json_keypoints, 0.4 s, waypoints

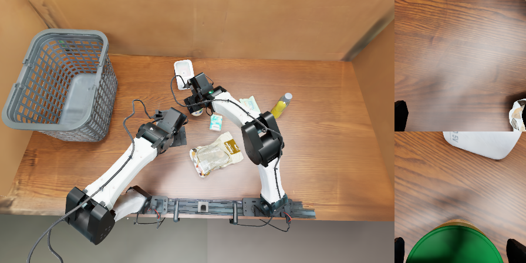R 453 50 76, 43 27 -86, 53 -85 -1, 83. L 245 154 159, 38 8 -92, 16 -99 -2, 95. Camera -41 38 943, 37 0 -93, 2 -100 1
{"right": {"points": [401.6, 17.1, 179.9, 425.7, 93.5, 76.8, 480.1, 6.1, 76.2]}, "left": {"points": [199.8, 144.1, 269.9, 254.5, 96.9, 158.2, 236.3, 210.2, 160.4]}}

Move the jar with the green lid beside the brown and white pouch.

{"right": {"points": [395.6, 12.9, 168.8, 423.0, 78.0, 63.7, 465.1, 9.5, 63.1]}, "left": {"points": [199.6, 144.3, 269.8, 253.7, 96.6, 158.0, 235.9, 210.1, 160.0]}}
